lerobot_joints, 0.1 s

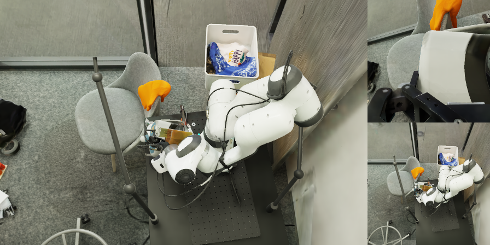R joints 81 -45 67 -175 -4 128 -32, 246 11 309, 21 -74 -64, -92 7 -39, 85. Camera 211 587 1629, -4 -43 -90, -100 10 0
{"j1.pos": 81.4, "j2.pos": -44.9, "j3.pos": 67.3, "j4.pos": -175.4, "j5.pos": -3.6, "j6.pos": 128.0, "j7.pos": -32.3, "grip.pos": 95}

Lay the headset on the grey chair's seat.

{"j1.pos": 83.4, "j2.pos": -47.3, "j3.pos": 63.6, "j4.pos": -174.8, "j5.pos": -4.1, "j6.pos": 125.3, "j7.pos": -34.9, "grip.pos": 51}
